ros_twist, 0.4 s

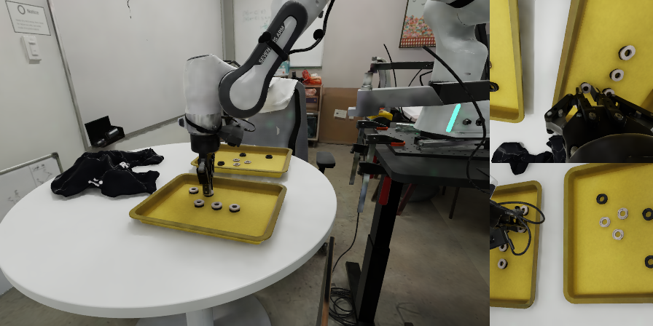R 650 269 21, 1 0 -100, -16 99 0, 23. Camera 403 872 342, 21 -91 -36, -97 -22 -1

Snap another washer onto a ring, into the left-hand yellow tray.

twist: {linear: {x: 0.000, y: 0.000, z: 0.000}, angular: {x: 0.00, y: 0.00, z: 0.00}}
gripper: {position: 0.004}
